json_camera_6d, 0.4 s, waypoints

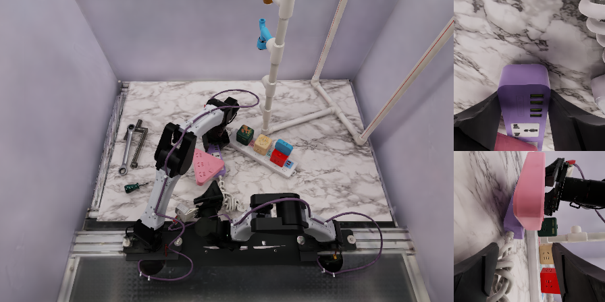R -58 140 958, -29 -78 56, 20 -62 -76, 63. L -61 -15 1091, -26 35 90, 94 -13 32, 50. Camera 968, 0 -49 -87
{"right": {"position": [-0.058, 0.140, 0.958], "rotation": [-0.936, 0.110, -0.334, 0.198, -0.621, -0.758], "gripper": 0.063}, "left": {"position": [-0.061, -0.015, 1.091], "rotation": [-0.229, -0.927, 0.298, 0.939, -0.129, 0.320], "gripper": 0.050}}

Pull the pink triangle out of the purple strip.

{"right": {"position": [-0.076, 0.079, 0.994], "rotation": [-0.956, 0.086, -0.280, 0.167, -0.625, -0.762], "gripper": 0.064}, "left": {"position": [-0.061, -0.015, 1.091], "rotation": [-0.228, -0.927, 0.298, 0.939, -0.129, 0.318], "gripper": 0.010}}
